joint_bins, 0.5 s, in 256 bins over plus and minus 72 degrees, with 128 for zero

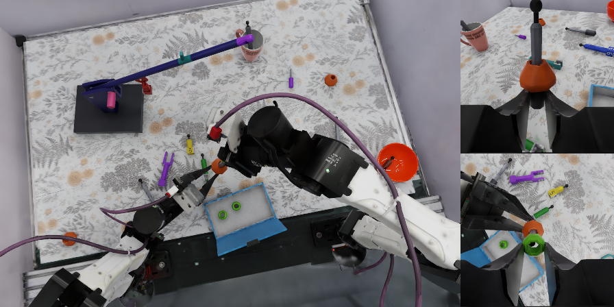R joints 45 80 79 -41 -18 -5, 228 -4 244, 29 71 -65, 87 -47 -13, 24. L joints -44 78 8 72 17 6, 219 32 140, 49 -87 4, -86 -49 -13, 18. Camera 116 9 883, 18 -3 -98, -18 -98 0

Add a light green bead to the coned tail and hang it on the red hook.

128 128 128 128 128 128 0 128 128 128 128 128 128 0
